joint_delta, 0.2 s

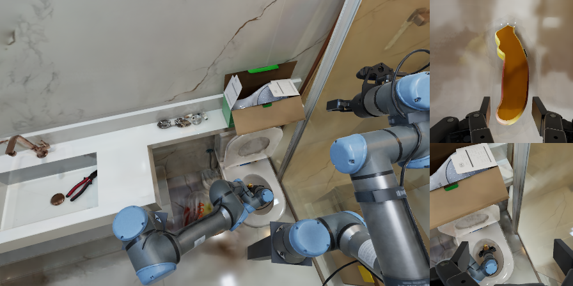R joints -73 -54 -111 -76 81 15, 375 -376 447, 50 -2 -86, -2 -100 1, 87. L joints -141 -212 -28 -22 117 112, 428 -241 -599, 43 18 -88, -33 94 4, 47. Camera -113 24 1046, 48 2 -88, 8 -100 2

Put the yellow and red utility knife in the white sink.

R500500500500500500499 L502494508497500501501
